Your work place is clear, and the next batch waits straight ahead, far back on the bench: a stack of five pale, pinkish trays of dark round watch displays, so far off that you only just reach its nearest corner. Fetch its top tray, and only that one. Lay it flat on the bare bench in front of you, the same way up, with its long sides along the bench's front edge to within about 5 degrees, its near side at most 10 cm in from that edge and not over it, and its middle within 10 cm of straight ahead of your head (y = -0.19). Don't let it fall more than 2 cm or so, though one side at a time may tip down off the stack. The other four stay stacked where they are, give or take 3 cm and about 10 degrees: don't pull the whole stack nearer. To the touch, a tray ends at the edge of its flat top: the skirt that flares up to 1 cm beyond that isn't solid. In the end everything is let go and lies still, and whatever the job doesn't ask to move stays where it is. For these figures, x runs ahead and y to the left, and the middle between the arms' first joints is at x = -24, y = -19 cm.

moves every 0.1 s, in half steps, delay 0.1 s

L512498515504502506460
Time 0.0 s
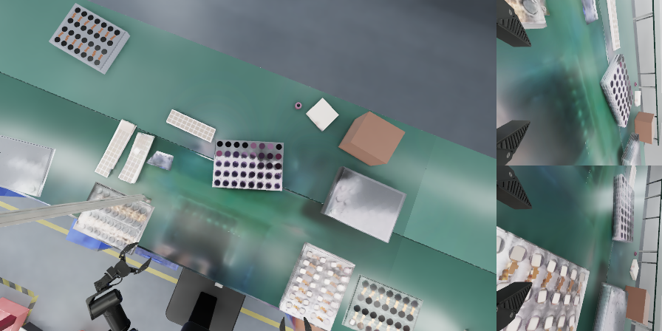C586 R564789067500558581600500500108e489764000 L357793150558558557571500429108e344773037

L528496530507504513460
L558488559513508522460
L576486579516510531460e453492552
L599480596520514535460e440490582
L605484598521516542460
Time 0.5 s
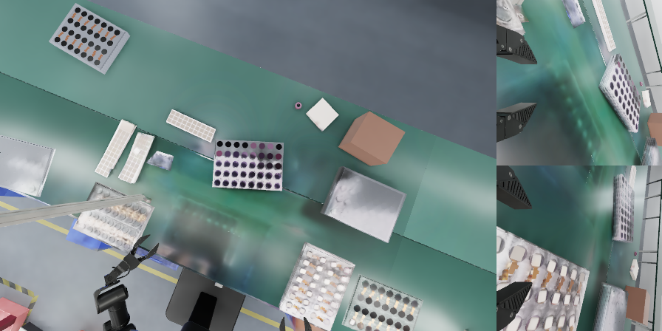C586 R564789067500558581600500500108e489764000 L367791165548563561566520428058e338772046

L614486603522516540460
L616488604520516540462
L612500602519516537474
L609506603519514537488
L605516603517512538500
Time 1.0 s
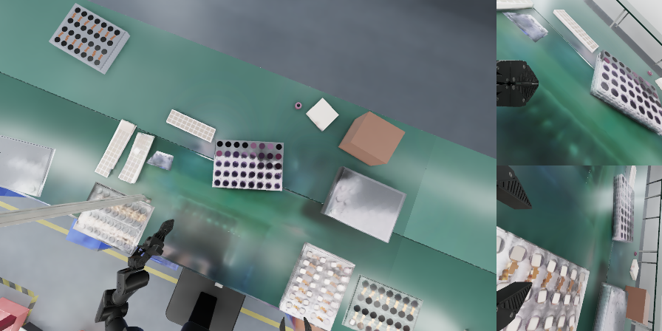C586 R564789067500558581600500500108e489764000 L392789192531565569544555429000e330767081

L607518606518514539500
L605524607519512537500
L603528606518512536500
L602528604517510533500
L595526600517510533500
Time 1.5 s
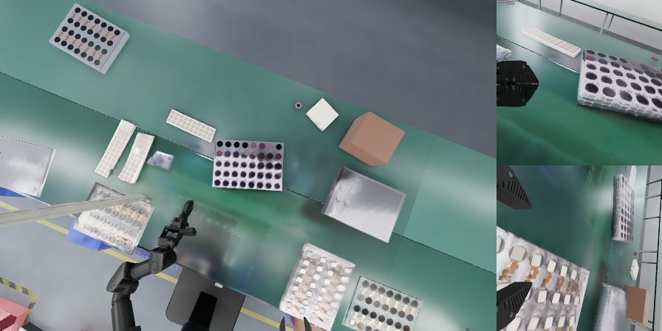C586 R564789067500558581600500500108e489764000 L417795219517561578516576437000e346762114

L580522586513508527500
L561518574511506523500
L542510555509504518500
L530508538505502512500
L512504520504500506500
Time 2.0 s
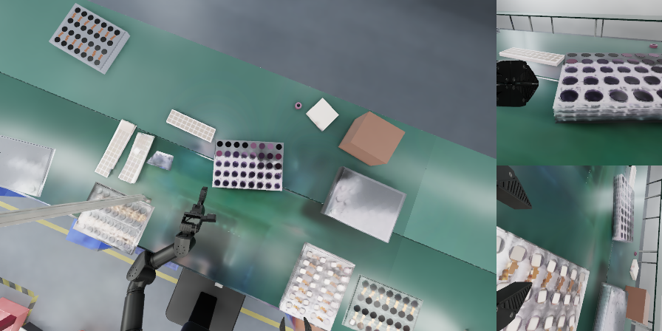C586 R564789067500558581600500500108e489764000 L434800237510555583496583445000e368760126

L504500506
hold
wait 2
L503512513
L503528524
L502542530
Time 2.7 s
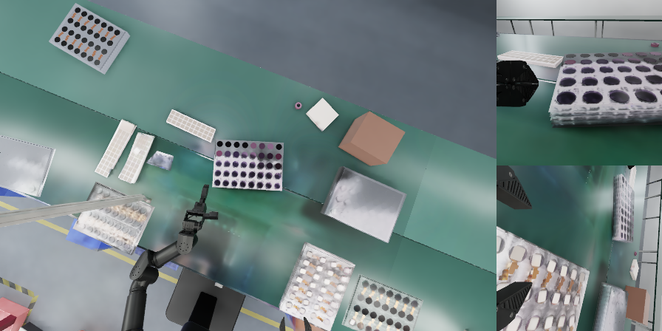C586 R564789067500558581600500500108e489764000 L436802240509554584494584446000e373759127

L500546536
L502542523
L502534510
L511522501
L516512499
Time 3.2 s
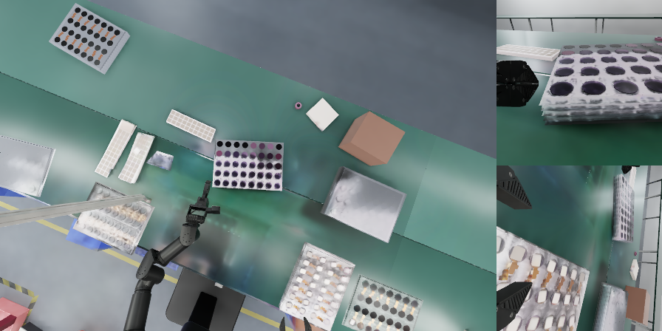C586 R564789067500558581600500500108e489764000 L437811246509554584494584446000e380760127

L525502495
L527500491
L532500481
L541500472
L552502464
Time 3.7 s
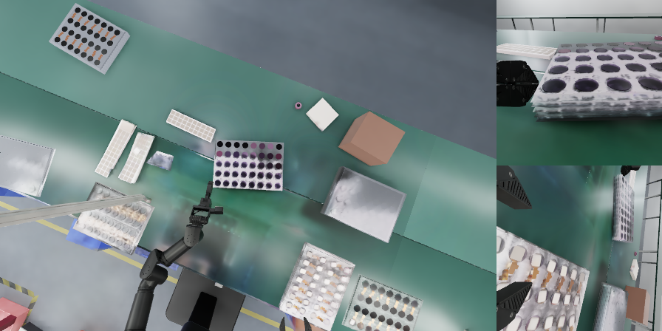C586 R564789067500558581600500500108e489764000 L441812244507554584494584446000e384760126

L552502464
L550502463
L553504462498506499500
L555506463498506499500
L554506465
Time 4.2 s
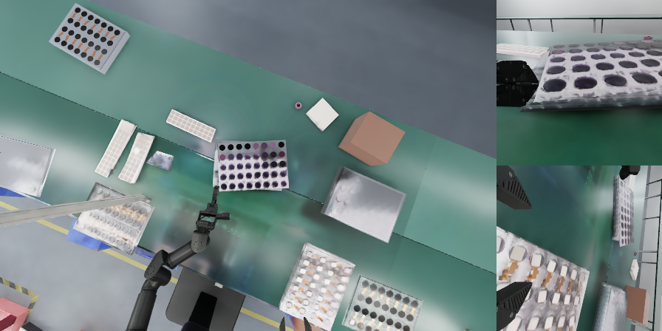C586 R564789067500558581600500500108e489764000 L451811237508554584494584447000e388762124

L550506467
L540506473
L523506464501502498500
L511506452504504497500
L497506445505506498530e454524485
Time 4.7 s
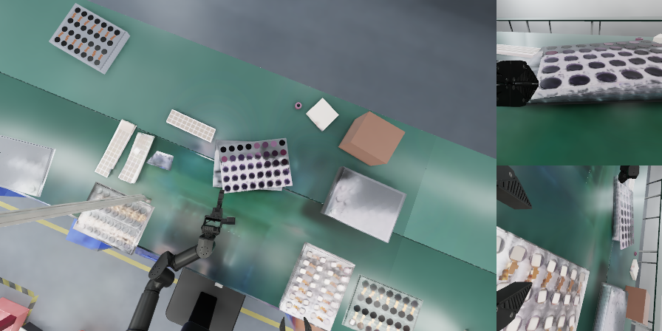C586 R564789067500558581600500500108e489764000 L459811230510552585494585448000e390764122

L486502448508506497530e446524483
L499500466511518497525
L503508481509530496510
L493508501512538495500
L494506504513544493500
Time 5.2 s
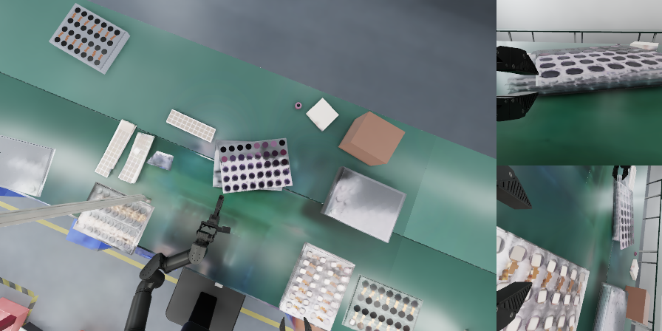C586 R564789067500558581600500500108e489764000 L458811222526544586489590457029e375768119

L493510505512546495500
L492508507512546495500
L489508508512542495500
L487504512511536497500
L491506509508526497500
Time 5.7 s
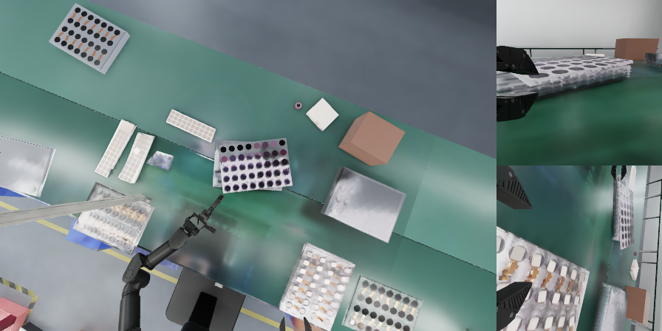C586 R564789067500558581600500500108e489764000 L459812223562532572480595475029e360763121

L491504509505518498500
L495504504502508501500
L498502504
hold
L504500497
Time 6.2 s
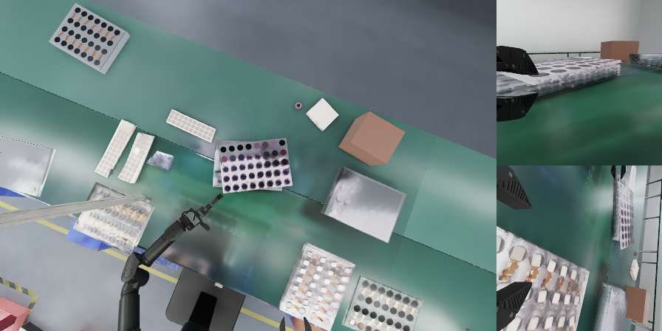C586 R564789067500558581600500500108e489764000 L457813224569529566479596480029e360760123

hold
hold
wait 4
L512502508505500494500
L522504518511500488500
L527508523507500490500
